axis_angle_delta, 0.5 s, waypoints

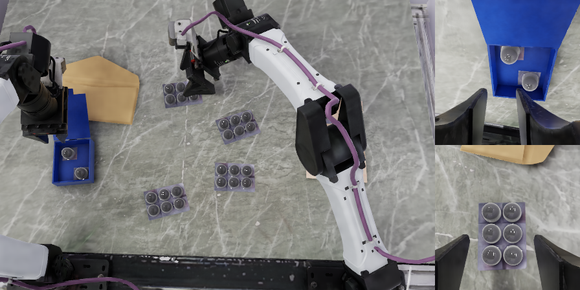R 440 70 72, -16 84 -51, 98 18 -1, 67. L 278 335 99, 11 15 -98, 12 -98 -13, 29. Camera 15 -10 833, 33 0 -94, 3 -100 1

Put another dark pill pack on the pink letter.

right position: -0.2 1.0 -0.9; rotation: 0.67 0.04 0.74 0.4; gripper: 6.8
left position: 0.0 0.0 0.0; rotation: -0.12 -0.14 0.98 0.2; gripper: 2.9
